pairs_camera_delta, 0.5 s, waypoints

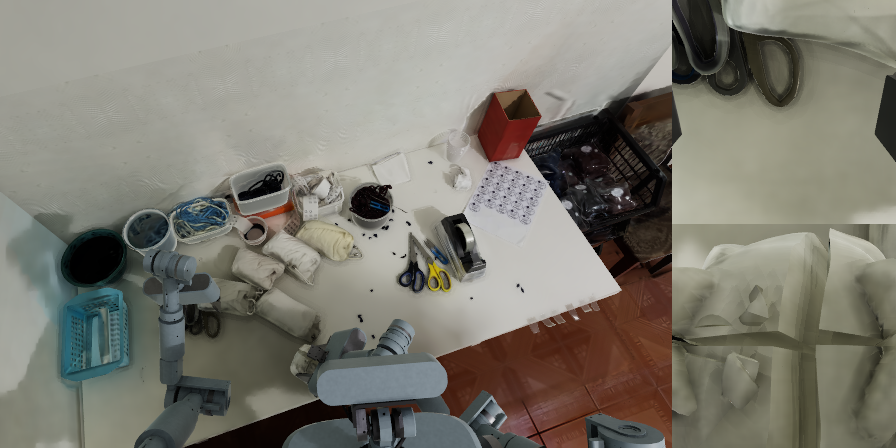R -66 349 1084, -52 29 80, 43 -73 54, 65. L -363 223 1164, 4 48 88, 100 -8 0, 88. Camera 1254, -2 -48 -88

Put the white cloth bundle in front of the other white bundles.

R: position x=-66 y=+4 z=+41 rotation rx=-0.4 ry=-0.2 rz=+0.2 grip=-41 | L: position x=+0 y=+2 z=+0 grip=-1
